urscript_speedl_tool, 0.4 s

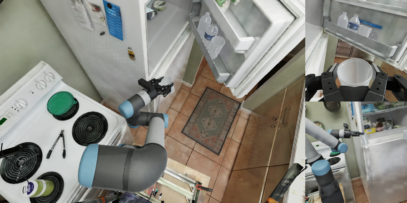R 77 729 492, 72 16 68, 69 -26 -67, 61. Camera 1074, 0 89 45, 100 0 0

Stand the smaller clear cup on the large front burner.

speedl(in_tool([-0.010, 0.001, -0.017, 0.02, 0.02, -0.02]), a=5)
rq_move(193)
